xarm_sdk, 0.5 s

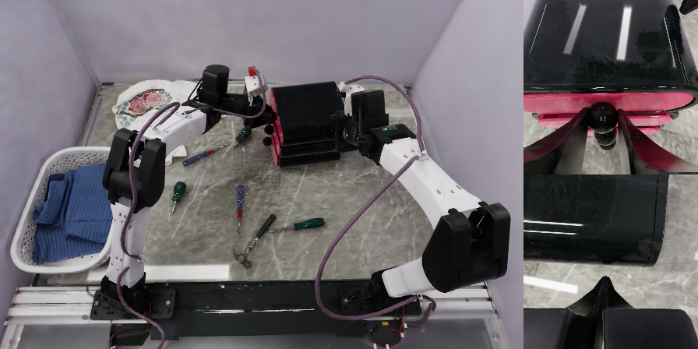R 386 -219 168, 70 14 -70, 19 -98 0, 0. L 479 -41 162, 15 -96 -23, -99 -15 -2, 30. Camera -124 9 860, 50 -3 -86, -2 -100 2
right.set_servo_cartesian([385.9, -219.4, 167.5, 179.9, -45.6, 11.3])
right.set_gripper_position(0)
left.set_servo_cartesian([478.6, -40.5, 162.2, -176.0, -76.7, -85.3])
left.set_gripper_position(313)

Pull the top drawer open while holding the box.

right.set_servo_cartesian([443.2, -236.3, 156.5, 179.2, -46.0, 16.6])
left.set_servo_cartesian([470.4, -47.5, 156.2, -180.4, -76.7, -67.6])
left.set_gripper_position(0)
